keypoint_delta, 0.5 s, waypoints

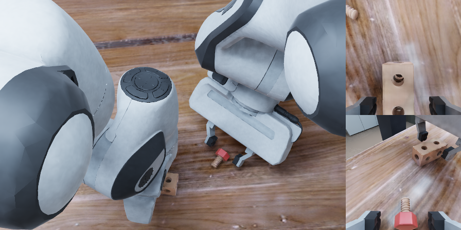R 95 864 501, -38 81 -45, -75 1 66, 51. L -37 866 440, -1 100 0, -18 0 -98, 58. Camera 893, 0 83 56, 100 0 0

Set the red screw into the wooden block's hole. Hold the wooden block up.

R497508498505504500498503505 L503510503501500496500499506
